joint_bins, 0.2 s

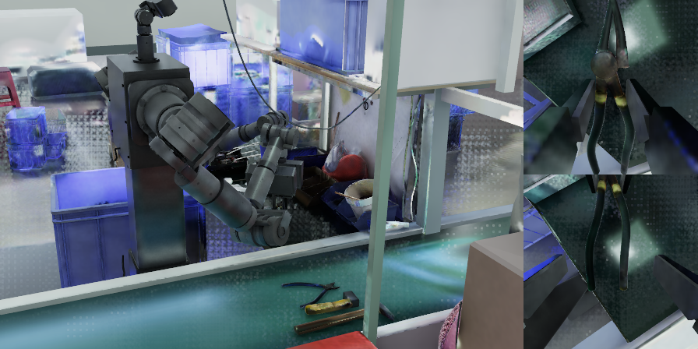R joints 133 -104 -122 -86 21 107 -11, 389 29 92, 21 30 -93, 82 -57 0, 70. L joints -118 -106 142 -89 -14 118 -115, 439 103 60, -1 0 -100, 82 -57 -1, 24. Camera -334 -1657 871, 35 87 -34, 93 -37 0

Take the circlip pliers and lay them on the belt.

130 129 126 129 131 128 129 224 127 129 128 128 126 127 128 0
